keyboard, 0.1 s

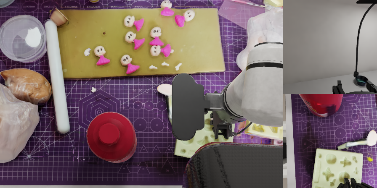R 149 731 95, 0 100 -1, 3 1 100, 7. L -223 517 324, 29 26 92, 95 -2 -30, 62. Camera 753, 0 98 20, 100 0 0

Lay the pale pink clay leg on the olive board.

R> x7
